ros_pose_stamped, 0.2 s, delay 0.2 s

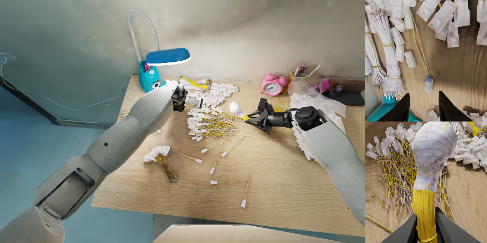R 514 -214 89, 33 70 -63, 91 -42 1, 19. L 612 79 71, 39 -5 -92, -89 22 -39, 33. Base. Head 0 63. Camera 161 58 762, 45 0 -89, 0 -100 0
right_pose: {position: {x: 0.5136, y: -0.2142, z: 0.0893}, orientation: {x: -0.759, y: -0.488, z: -0.365, w: 0.228}}
right_gripper: {position: 0.0187}
left_pose: {position: {x: 0.6121, y: 0.0788, z: 0.0712}, orientation: {x: -0.609, y: 0.767, z: -0.144, w: 0.142}}
left_gripper: {position: 0.0328}
base: {forward: 0.0000, left: 0.0000, turn_left: 0.000}
head: {pan: 0.000, tilt: 1.100}

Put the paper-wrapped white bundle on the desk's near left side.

right_pose: {position: {x: 0.4515, y: -0.2923, z: 0.0822}, orientation: {x: -0.733, y: -0.557, z: -0.315, w: 0.231}}
right_gripper: {position: 0.0000}
left_pose: {position: {x: 0.6635, y: 0.0819, z: 0.0576}, orientation: {x: -0.605, y: 0.766, z: -0.154, w: 0.154}}
left_gripper: {position: 0.0322}
